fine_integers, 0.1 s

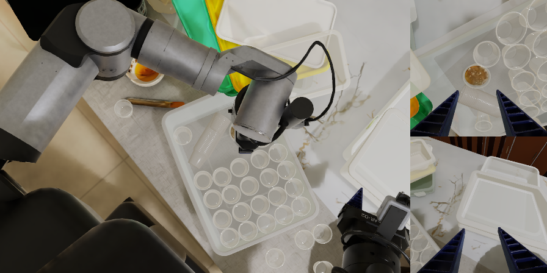R 430 -252 176, 76 21 -61, 33 -94 9, 55. L 373 39 78, 0 0 -100, -74 -67 0, 62. Camera 204 -4 965, 11 10 -99, 68 -74 0
42999,-25200,17638,-27151,-5213,-13478,5538,37298,3880,7834,28695,-12764,-33,6229

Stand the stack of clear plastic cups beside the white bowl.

42994,-25199,17634,-27143,-5229,-13487,5546,36585,4452,9145,28673,-12781,-60,6138
